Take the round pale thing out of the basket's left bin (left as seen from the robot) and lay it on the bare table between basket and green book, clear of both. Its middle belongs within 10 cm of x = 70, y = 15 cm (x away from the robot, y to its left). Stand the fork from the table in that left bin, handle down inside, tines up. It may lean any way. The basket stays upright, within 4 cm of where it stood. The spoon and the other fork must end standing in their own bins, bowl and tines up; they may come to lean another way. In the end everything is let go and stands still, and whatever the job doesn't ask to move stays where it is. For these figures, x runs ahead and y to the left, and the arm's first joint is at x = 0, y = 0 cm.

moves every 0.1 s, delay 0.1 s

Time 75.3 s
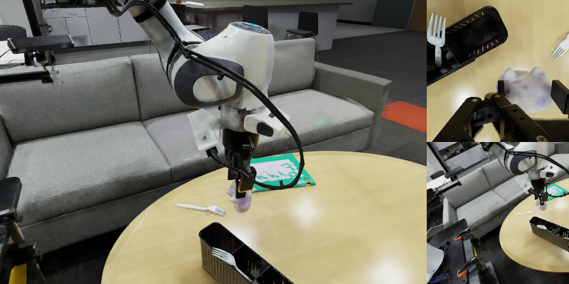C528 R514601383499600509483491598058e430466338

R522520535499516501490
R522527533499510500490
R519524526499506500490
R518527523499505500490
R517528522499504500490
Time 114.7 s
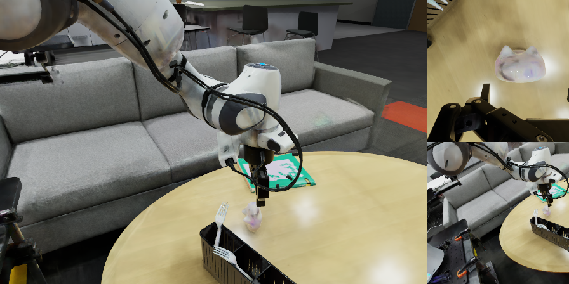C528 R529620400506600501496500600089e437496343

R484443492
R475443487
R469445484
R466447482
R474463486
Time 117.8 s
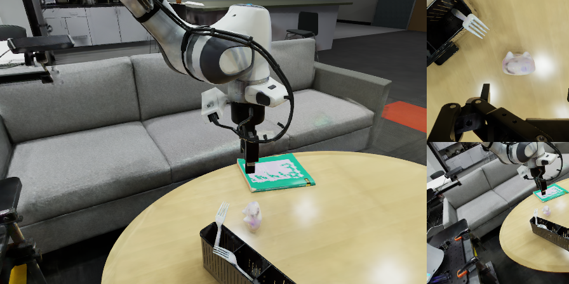C528 R520595396505600500496500600089e431469339

hold
hold
hold
hold
hold
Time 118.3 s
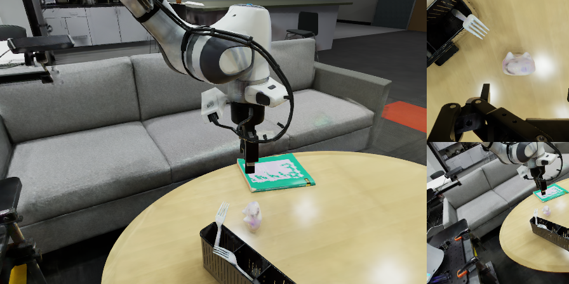C528 R520595396505600500496500600089e431469339

done
